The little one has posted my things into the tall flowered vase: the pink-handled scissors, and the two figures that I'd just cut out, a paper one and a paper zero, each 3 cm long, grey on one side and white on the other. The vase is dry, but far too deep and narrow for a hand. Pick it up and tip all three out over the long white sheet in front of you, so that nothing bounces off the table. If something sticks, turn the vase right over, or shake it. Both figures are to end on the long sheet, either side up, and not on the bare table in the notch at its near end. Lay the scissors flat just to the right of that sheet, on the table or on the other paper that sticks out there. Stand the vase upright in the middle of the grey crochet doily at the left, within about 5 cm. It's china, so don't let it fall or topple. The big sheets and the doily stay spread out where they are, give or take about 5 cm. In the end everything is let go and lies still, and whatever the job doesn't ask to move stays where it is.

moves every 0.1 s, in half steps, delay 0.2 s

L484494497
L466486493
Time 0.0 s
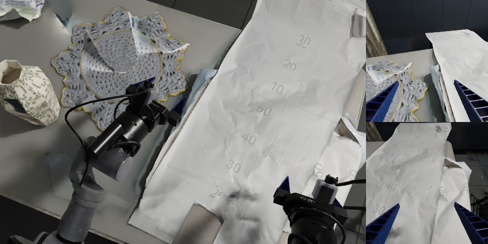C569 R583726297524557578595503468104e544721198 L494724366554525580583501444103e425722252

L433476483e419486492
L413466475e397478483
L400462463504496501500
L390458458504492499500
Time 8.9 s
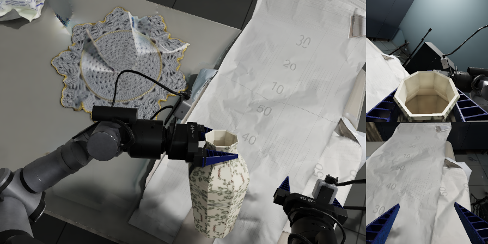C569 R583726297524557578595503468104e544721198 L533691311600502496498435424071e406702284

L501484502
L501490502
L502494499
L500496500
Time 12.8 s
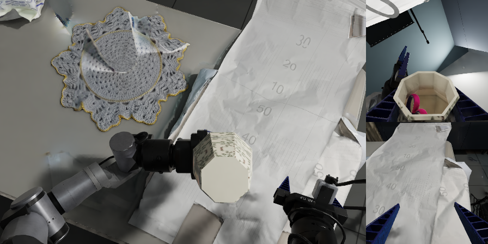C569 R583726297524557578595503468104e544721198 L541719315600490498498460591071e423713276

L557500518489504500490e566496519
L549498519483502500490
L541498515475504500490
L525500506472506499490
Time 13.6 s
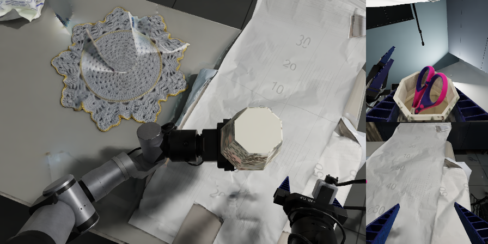C569 R583726297524557578595503468104e544721198 L554719320599489497501489599071e436711282

L497498492489504500490
L499498492496504499490
L499498492
L499500492
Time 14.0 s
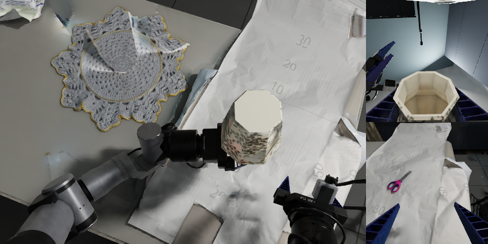C569 R583726297524557578595503468104e544721198 L554719321599489498502500600071e436711282

L500498494
L500498494
hold
hold
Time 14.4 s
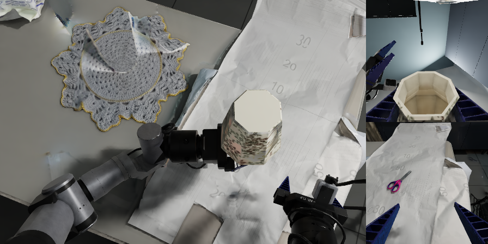C569 R583726297524557578595503468104e544721198 L554719320599489497503500600071e435711282

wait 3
L497496503505500502490
L494494506511500502490
L489486512522498501490
L484482516530496500490
L477476525537492498490
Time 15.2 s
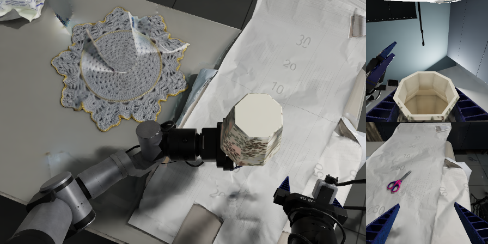C569 R583726297524557578595503468104e544721198 L553718321600491496504490599071e434710283

L472474529544490499490
L467474533547490501490
L466472535549490500490
L463476538547488503490
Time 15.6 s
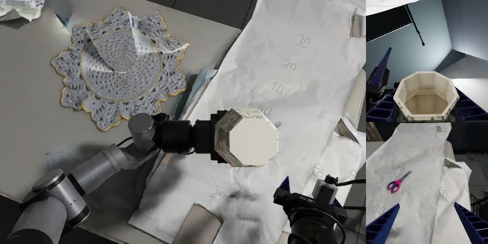C569 R583726297524557578595503468104e544721198 L547711327600492499497453588071e429709285

L461476539547486503490
L459476542547486503490
L459476542546486505490
L456476545545484508490
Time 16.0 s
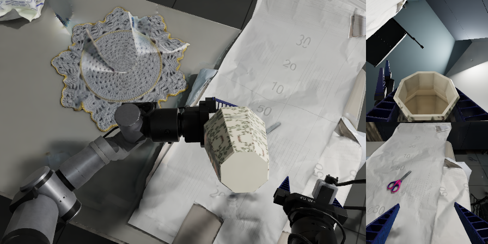C569 R583726297524557578595503468104e544721198 L540707333600493503493426567071e424707286

L454476546545484508490
L453478548545484508490e473496497
L452478551546484510490e475496496
L448476552544482510490
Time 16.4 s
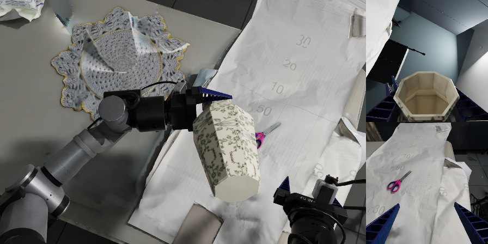C569 R583726297524557578595503468104e544721198 L530701343599497513494405531071e416704287

L446476553544482512490
L446480553544482512490
L445480555544480512490
L444480558543480513490
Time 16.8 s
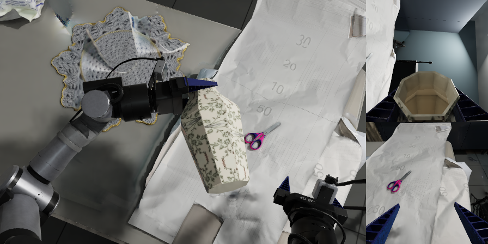C569 R583726297524557578595503468104e544721198 L521697351597500522500400499071e412702287

L442478558543480513490
L439480562543478515490
L437482562541478515490
L435482563541478515490
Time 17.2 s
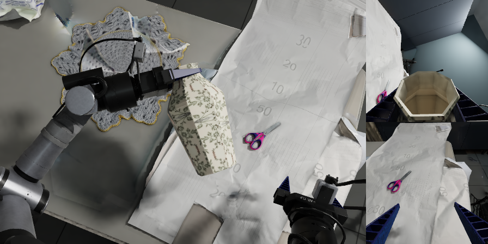C569 R583726297524557578595503468104e544721198 L509692364593501537516409463071e406700286

L436482565540476518490e489500493
L432484566539476520490
L432482566539476520490
L427488570538474523490
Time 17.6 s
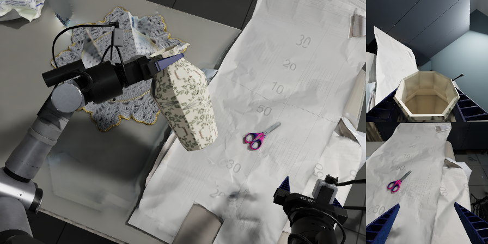C569 R583726297524557578595503468104e544721198 L496689376586501551536429440071e403699285

L423490571536474524490
L420492574534472524490
L419494577534470526490
L417500578531470529490
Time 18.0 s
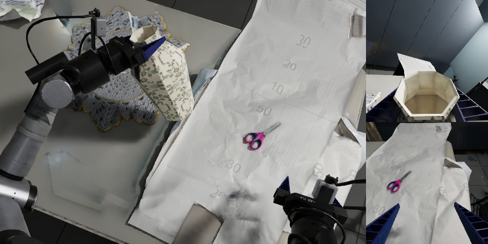C569 R583726297524557578595503468104e544721198 L482688390576501565559456432071e401697286

L414502581529470530490
L414510581527470529490e516502509
L412522581524470528490e525508510
L427534565517476517490
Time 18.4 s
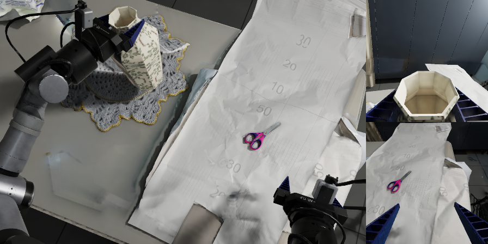C569 R583726297524557578595503468104e544721198 L466691406561501579579487440071e403696287

L443540549510480509490
L466540531504488505490
L477528519502492499490
L487518511
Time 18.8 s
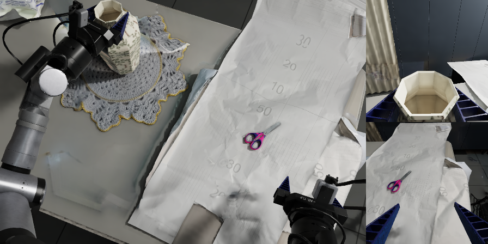C569 R583726297524557578595503468104e544721198 L457699414553501585585498447071e407699288

L489518506
L489508506
L491504505
L491504503
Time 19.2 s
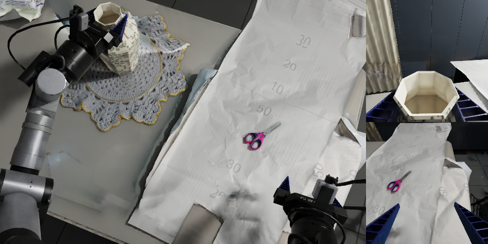C569 R583726297524557578595503468104e544721198 L457701415552500586585497448071e411700288

L492504503
L492504503
L492504503
L492504503
L494504502
L496504501
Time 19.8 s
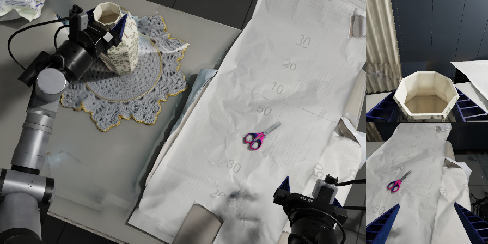C569 R583726297524557578595503468104e544721198 L456701415551499586586497449071e411700289

L498504501
L498504501
hold
hold
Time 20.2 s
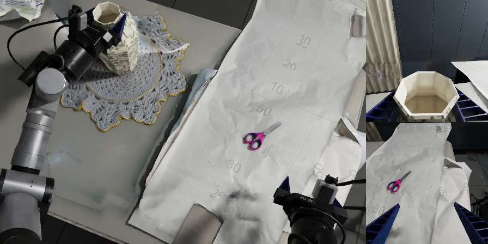C569 R583726297524557578595503468104e544721198 L456702415551499586586497449071e411700289

hold
hold
L499502498499500503517
L499502498499500503517
L492500484501500502530
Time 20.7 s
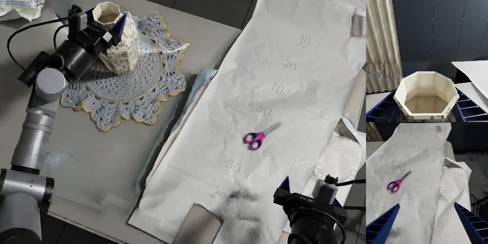C569 R583726297524557578595503468104e544721198 L456702415551500586586497449073e410701288

L488496470500500500518
L471494449500500500509
L462490428
L459492423
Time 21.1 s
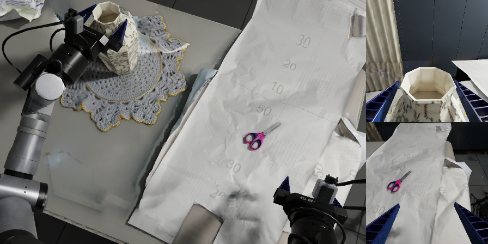C569 R583726297524557578595503468104e544721198 L451701408550500587586497450102e402702281

L461490425e454510429
L472494444e473510446
L482494462
L495496480
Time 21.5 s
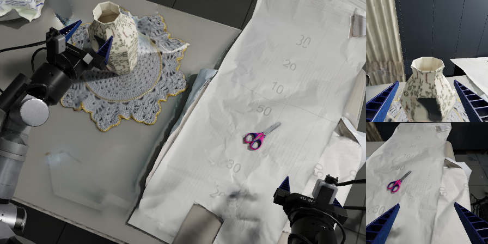C569 R583726297524557578595503468104e544721198 L443700396550500587587498450102e394703271

L502500493
L505500496
L505500496
L503500497
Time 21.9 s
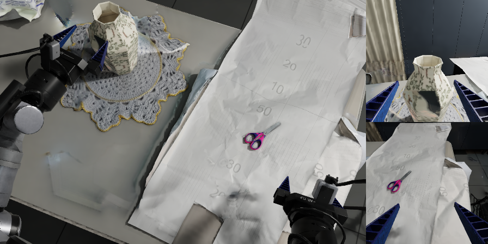C569 R583726297524557578595503468104e544721198 L442699393550500586586498450102e392703268

L504500499
hold
hold
hold
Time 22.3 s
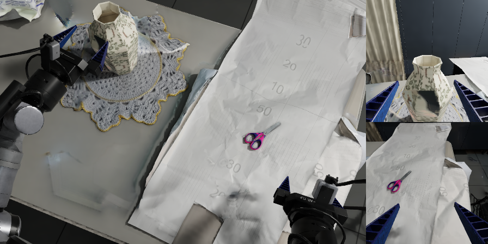C569 R583726297524557578595503468104e544721199 L442699393550500586586498450102e392703268

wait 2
R495490504494498500496
R487480506485498501500
R472466524475502502485e573468587
R456462537467506503487e612438609
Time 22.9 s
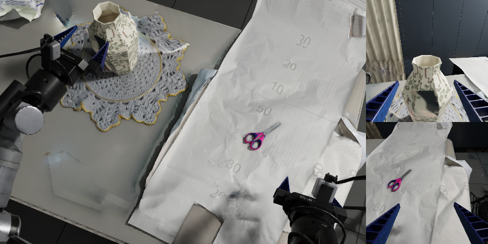C569 R582724297523562575595502469100e550718204 L443699393550500586586498450102e392703268

R443486562471520502478
R436518577475532502484
R441558580477538502480e550396612
R452574587484542497487e473438611
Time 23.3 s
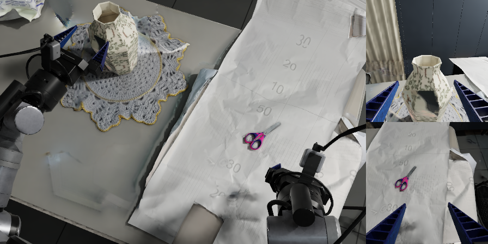C569 R568723309529577556588501452070e565705226 L443699393550500586586498450102e392703268

R464580580492528496484
R467584575500520500489
R480580564502514499488
R486574556502506499492
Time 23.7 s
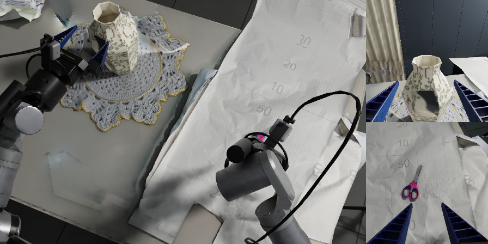C569 R561738325540579547577499436051e563696240 L443699393550500586586498450102e392703268

R497552539504502499494e488486519
R498534524e500484513
R505514513
R499504503
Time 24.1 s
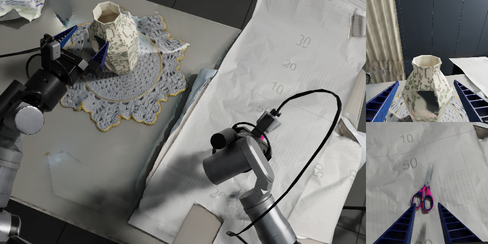C569 R559749334541578548575500434042e557695244 L443699393550500586586498450102e392703268

hold
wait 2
R505510509
R512522515
R524536519
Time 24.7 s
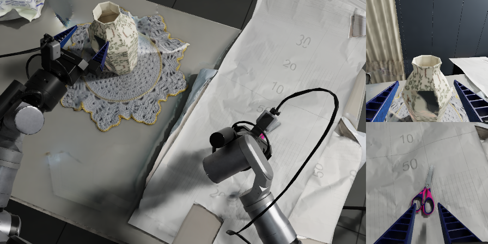C569 R560751336541578548575501434042e556694245 L443699393550500586586498450102e392703268

R528544524501502502500
R523536517
R514522510e502484512
R508514510e504482511
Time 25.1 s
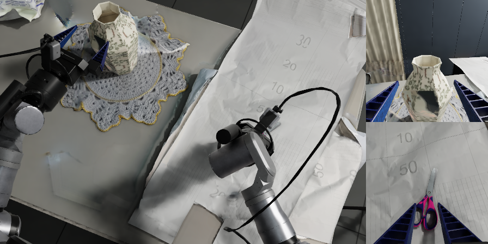C569 R564758340540578548575502434042e555693247 L443699393550500586586498450102e392703268

R515510507
R509508501499500498460
R502502499499500498460
R500502500500500500473
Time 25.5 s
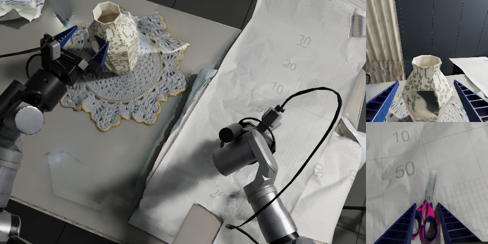C569 R565760341541577548575501434026e555691248 L443699393550500586586498450102e392703268

R500502500500500500475
R499502498500500500476
R499502498500500500476
R501504497
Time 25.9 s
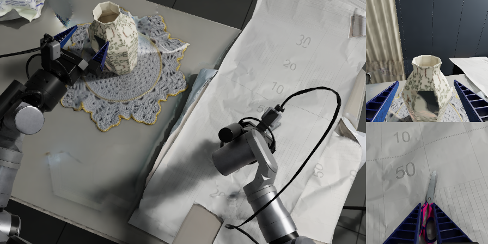C569 R565760342541577548575501434024e555691248 L443699393550500586586498450102e392703268

R501504497
R501504497
R501504497
R501504497
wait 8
R504484492
R509464489
R527440467500492500479
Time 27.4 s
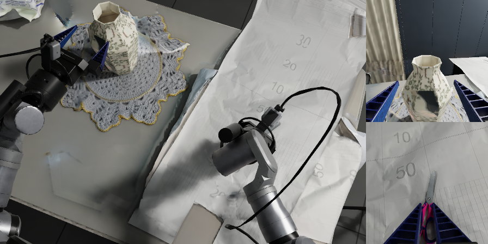C569 R566758340541578548575501434015e559692246 L443699393550500586586498450102e392703268

R542426445500486500490
R562440421502484499500
R563452413503478501500
R573476398501478502500
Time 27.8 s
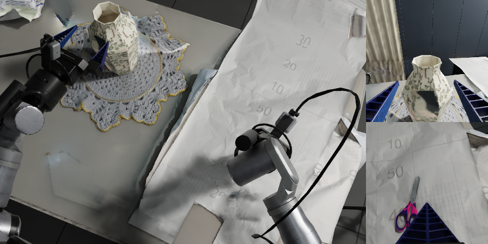C569 R574747329537578550580500440000e572692235 L443699393550500586586498450102e392703268

R573484400504478501500
R574506396502478499500
R575518398502480499500
R567536411502484499500e524482381
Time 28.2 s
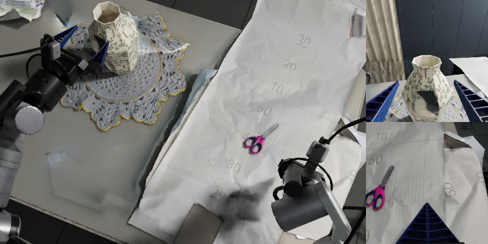C569 R592746304526578557590501456000e590689207 L443699393550500586586498450102e392703268

R556548423500486500500e509488404
R534546450500492500500
R525536474499496498500
R510526492
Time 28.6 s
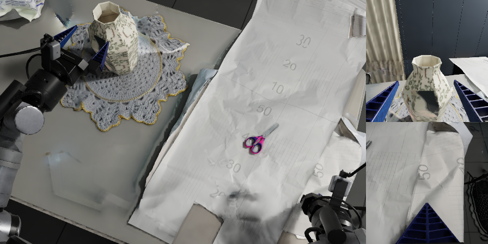C569 R601756291521578559594501465000e594686190 L443699393550500586586498450102e392703268

R509522495
R503510501
hold
R501496504
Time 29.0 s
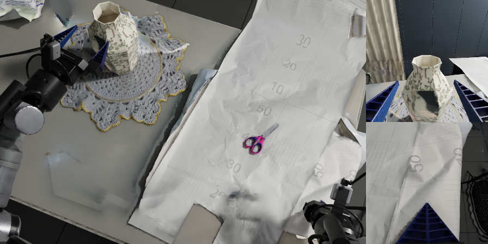C569 R602760290521578558594501465000e594687188 L443699393550500586586498450102e392703268

R501496504
R501496502
R501496502
R501496502
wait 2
R496482506503502501514
R491466510503504501510
R473450531497510503521
R456440549494514506515
